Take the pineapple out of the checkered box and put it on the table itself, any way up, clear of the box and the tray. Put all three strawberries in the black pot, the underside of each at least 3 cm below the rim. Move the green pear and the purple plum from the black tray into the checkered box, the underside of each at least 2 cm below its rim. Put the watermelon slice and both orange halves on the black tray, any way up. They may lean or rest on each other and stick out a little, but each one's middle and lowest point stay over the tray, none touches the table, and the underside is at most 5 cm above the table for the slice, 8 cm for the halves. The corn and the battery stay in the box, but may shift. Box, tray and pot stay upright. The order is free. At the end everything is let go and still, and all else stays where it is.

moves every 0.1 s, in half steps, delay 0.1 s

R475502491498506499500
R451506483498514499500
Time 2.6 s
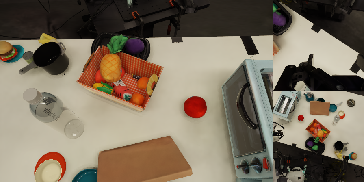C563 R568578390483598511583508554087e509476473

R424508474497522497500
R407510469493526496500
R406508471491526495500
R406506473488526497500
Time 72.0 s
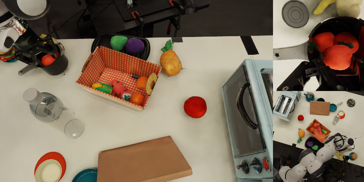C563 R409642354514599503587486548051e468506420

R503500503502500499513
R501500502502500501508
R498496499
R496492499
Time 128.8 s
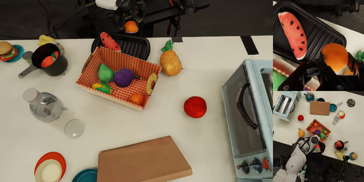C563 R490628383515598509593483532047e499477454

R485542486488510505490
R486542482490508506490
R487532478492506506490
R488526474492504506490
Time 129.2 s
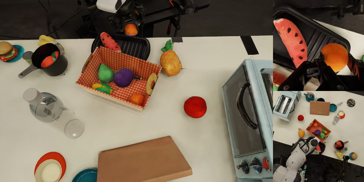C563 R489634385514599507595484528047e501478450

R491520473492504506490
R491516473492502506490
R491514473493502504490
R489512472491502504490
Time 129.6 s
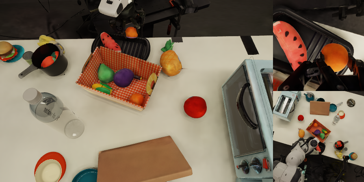C563 R489639386514599507595485528047e503480445

R489512470491502504490
R487510470491502504490
R487504470492504506490
R486500467492504506490
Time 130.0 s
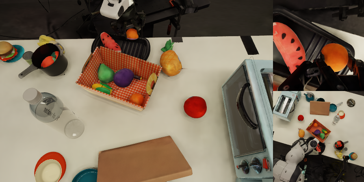C563 R490642387514599507595485528046e505481442

R485494465493504504490
R486492465491504504490
R487490463491504504490
R487490463491504504490
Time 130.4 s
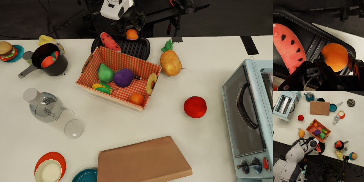C563 R489642387513599506595486527046e505481441

R489492470493502502490
R494494478
R495498486
R497500495
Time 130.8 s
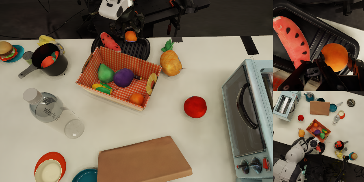C563 R488641383512599503596488527046e505481441

hold
hold
hold
hold
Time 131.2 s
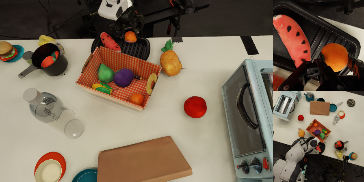C563 R488641383512599503596488527046e505482440

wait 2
R498512501501514498490
R498526501499530498490
R498526501501526498490
R496532501502526501490
R496530499502526501490
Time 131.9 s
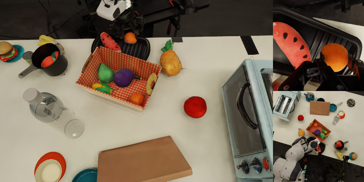C563 R488644383513599501598487516046e506483438

R497530497500528500490
R497522497500520500490
R497520497501518498490
R497518497499518498490
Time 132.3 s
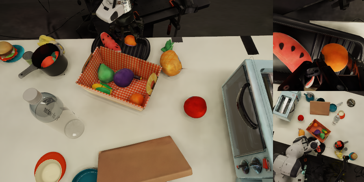C563 R488648384513599500599487503046e508485433

R497518495499520498490
R497520497498520499490
R497516497500516500490
R499512496500510500490
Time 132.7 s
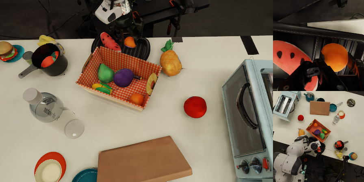C563 R488650384514599498599486493046e508487430

R499506496
R500502494
R499500496
R499498496
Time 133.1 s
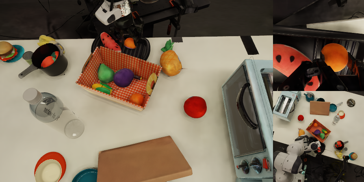C563 R488651384514599498598486490046e508488429

hold
hold
hold
hold
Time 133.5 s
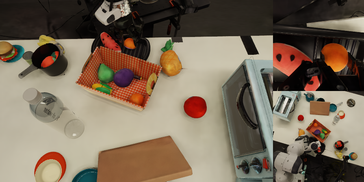C563 R487651383514599497598486490046e508488429

hold
R502498501500500500516
R500498500500500500516
R500498500500500500516
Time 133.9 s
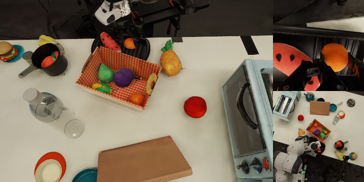C563 R487651383514599497598486490048e508488429

R500498500500500500512
hold
hold
hold
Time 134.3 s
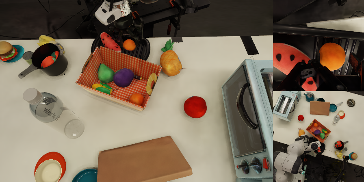C563 R487651383514599497598486490062e508488429

hold
hold
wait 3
R500474500
R498448501
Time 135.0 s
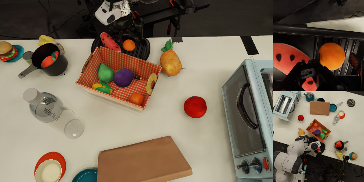C563 R487651383514599497598486490063e508487430

R497416503497492503500
R504394509495482503500
R516386510492472506500
R525386509492464506500
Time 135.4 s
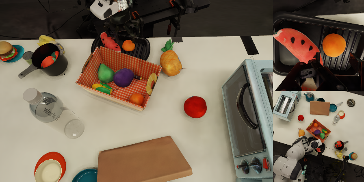C563 R483642380508600497600492497063e505483439

R532394498492460508500
R532404488492458508500
R527422470493458511500
R524438457494456513500
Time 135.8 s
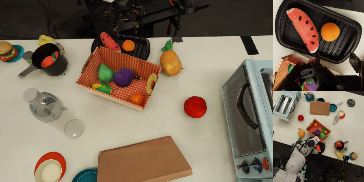C563 R486626375503600492598499519063e499477457

R522458442495456517500
R521474429497454520500
R517490420499452520500
R515504413498452522500
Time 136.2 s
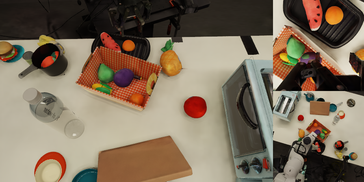C563 R491617364497599484590510542063e499477460

R514514407498450522500
R516520401498450524500
R517522399498448524500
R517524397495448526500
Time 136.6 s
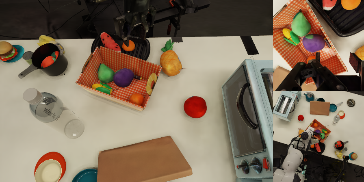C563 R494615353492598479579519559063e502478453

R516526394495448526500
R514530400496452524500
R510530424497464518500
R504538437498468516500
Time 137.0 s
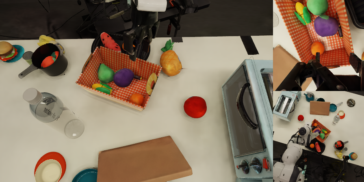C563 R497616339488595472561529574063e506481443

R502540447498470516500
R500540452498472514500
R501538457498474514500
R498532468501482511500
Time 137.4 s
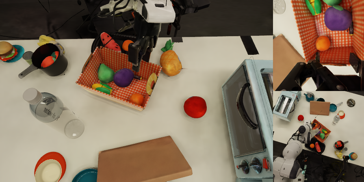C563 R498619331487594468549534580063e508483436

R498532475502484509500
R497530479502486509500
R497530479500488506500
R497530481500488506500
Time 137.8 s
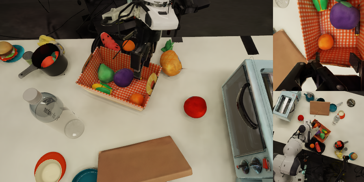C563 R498622328486593466543536582063e510486432

R497532481502488507500
R494530482502488507500
R494526484502490507500
R493522488500492506500
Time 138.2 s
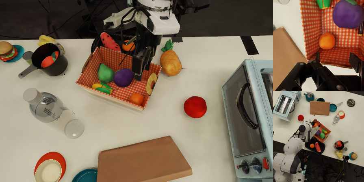C563 R499624326486593465540537584063e511487430

R494518492501494504500
R493516494503496505500
R491516495503496505500
R491516495503496505500
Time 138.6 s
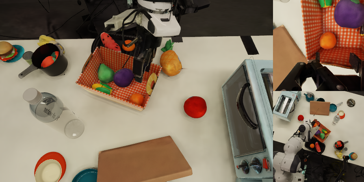C563 R499624325486592465539538584063e511488429

R490514497
R492510498
R496504499
hold
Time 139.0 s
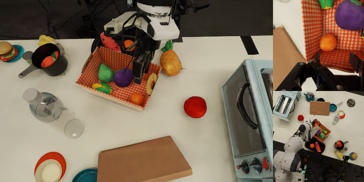C563 R498626325485593465537538585063e511489427

hold
hold
hold
hold
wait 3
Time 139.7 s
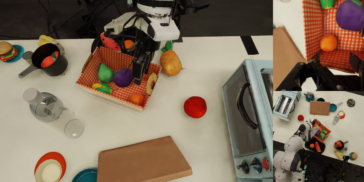C563 R498627325484593465536538585063e512490426

hold
R498528493
R493556486501500498500
R492558483
R491576473
R491580464
R491580463499498496500
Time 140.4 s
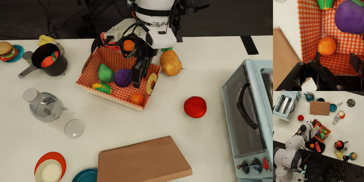C563 R496635324484593466536537586063e512494421

R494562467
R494554467
R496546470
R499542473
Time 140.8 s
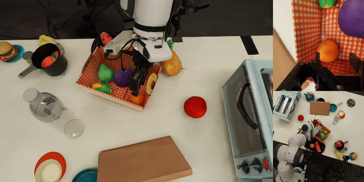C563 R495642321485593467535536586063e511499415

R500540475
R501532480497502495500
R501530482497502495500
R500528484497504495500
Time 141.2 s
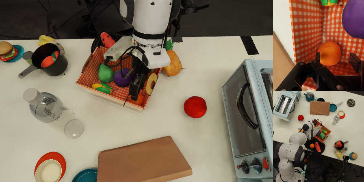C563 R495646319485593467534537587063e511502411

R500528484497504495500
R500530484497504495500
R500528484497504495500
R502522486497504495500
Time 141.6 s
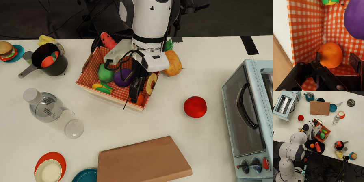C563 R494648318484593467534537587063e511504410

R503518488497504495500
R503514488497504495500
R505512491497504495500
R505510491497504495500
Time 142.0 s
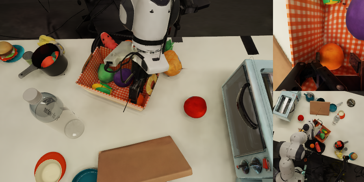C563 R494649318484593467534537586063e511505409

R503510495497502495500
R501508496
R499504498
hold
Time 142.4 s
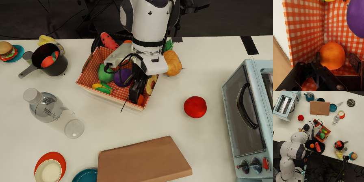C563 R495650317486593465536537585063e511506408

hold
hold
hold
R499502502500500500460
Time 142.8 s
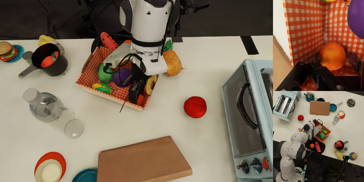C563 R495650317486593465536537585063e510506408

R499502502500500500460
R499502502500500500460
R501504504502500501460
R503504505502500501460
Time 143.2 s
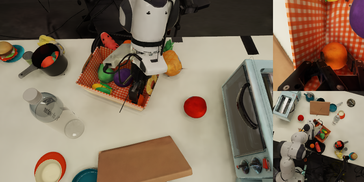C563 R494650316486593465536538585046e510506408

R501504504502500501460
R501502504502500501460
R501502504
R501502504
R501502504
R501502504
R503476511
R506448518
R511402530
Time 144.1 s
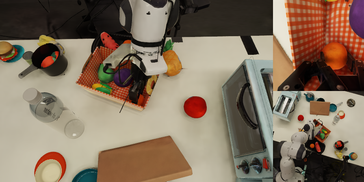C563 R494650316486593465536538585046e510506408

R514360541502500499490
R515328562505500495490
R509358558
R503356575503502495490
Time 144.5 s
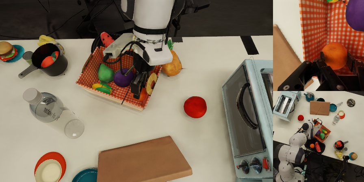C563 R497634319487594467536535586046e509496418

R497370598505502495490
R497372621506502493490
R496400600503500495490
R494420602502500494490
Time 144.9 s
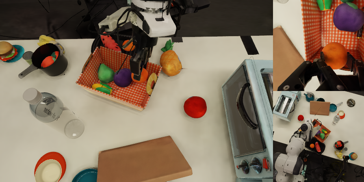C563 R497621328489595470537532587046e506486432

R491442605502500494490
R489452611503502495490
R491460589
R491468589
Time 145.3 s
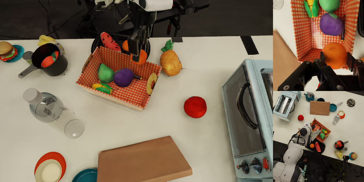C563 R496616341491596472538529588046e504480445

R489478594501502496490
R487488604
R488486584
R489502574497500495490
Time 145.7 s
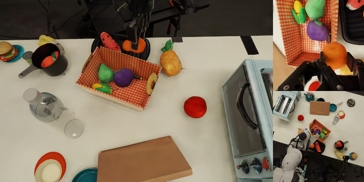C563 R496616353492596475539526588046e503478453

R488518567497500495490
R488536569495502495490
R492530552495502495490
R494544538495502495490
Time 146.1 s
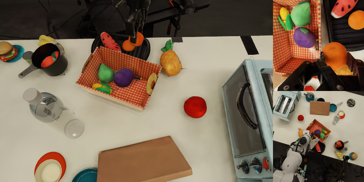C563 R494621364494597477539523589046e503477456

R494556521495502495490
R494574515
R496564507497500497490
R496570501
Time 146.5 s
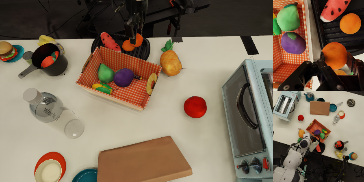C563 R494631370496597478540522589046e503479449

R492566492
R487562486
R489544480
R493536480
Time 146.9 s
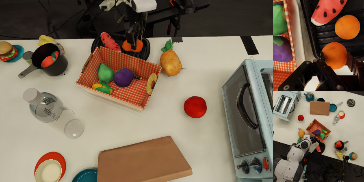C563 R494642372497598479540520589046e501483437

R495528480494502500490
R494524482494502500490
R492520483494502500490
R492512483494502500490
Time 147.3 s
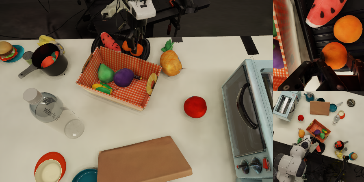C563 R495647372498598479540520589046e500487431

R492508483493502502490
R492508483493500502490
R491508485493500502490
R493510486493500502490
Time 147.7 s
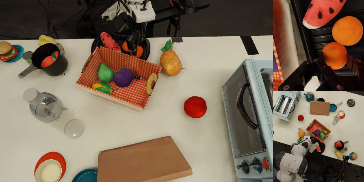C563 R495649372498598479540520589046e499489427

R493506486494502500490
R493502488494502500490
R493498488
R493496488
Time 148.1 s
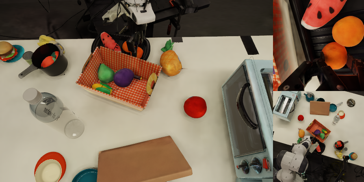C563 R495651372498598479540520589046e499490425

R491494487
R491494487
R492494490
R496494491
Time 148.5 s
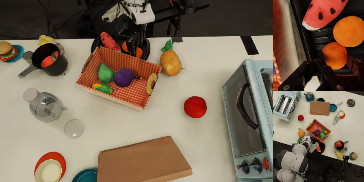C563 R494651372497597478541522589046e498491425

R500496494
R503496495
R503498497
hold
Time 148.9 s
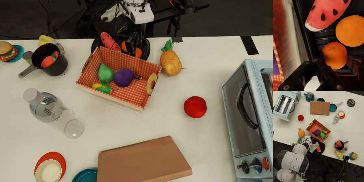C563 R493651371497597476541523588046e498491424

hold
hold
hold
R500498500500500500520
